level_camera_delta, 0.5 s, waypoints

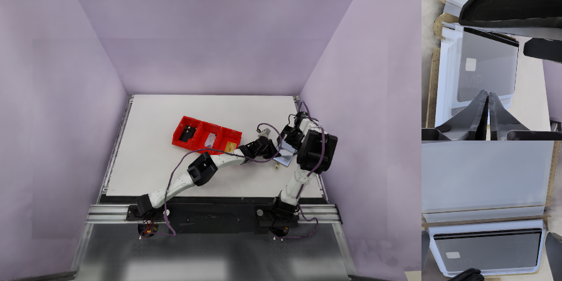R 433 936 512, 12 99 12, 79 -2 -61, 88. L 380 940 478, 85 39 35, 48 -85 -23, 0. Camera 969, 0 86 52, 100 0 0

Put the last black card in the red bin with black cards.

R501495502496494496500 L491528498496499508500
